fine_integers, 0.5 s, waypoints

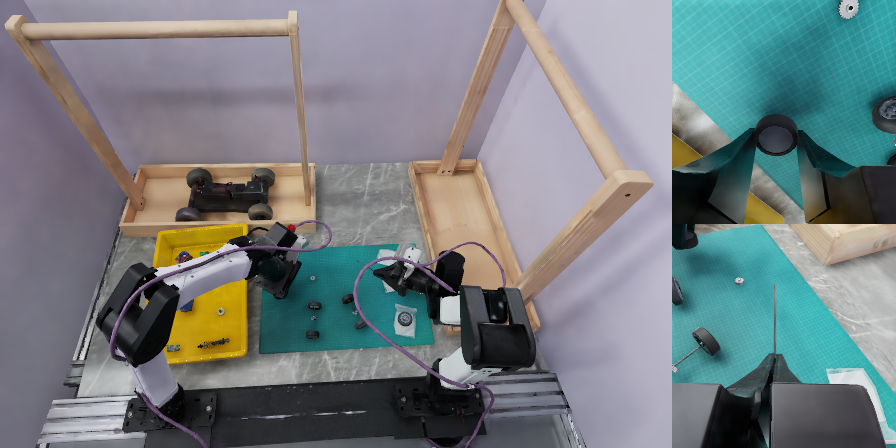R 295 -188 84, 48 87 -15, 88 -46 11, 1. L 277 71 44, 26 -20 -95, -51 -86 4, 34. Camera -156 -49 972, 57 -3 -82, -5 -100 1
29543,-18837,8391,-16729,-11230,-15372,95,27680,7090,4419,28800,-7776,4588,3410

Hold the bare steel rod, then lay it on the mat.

29543,-18836,8391,-16716,-11246,-15398,0,28170,7298,2493,29129,-7658,4877,1958
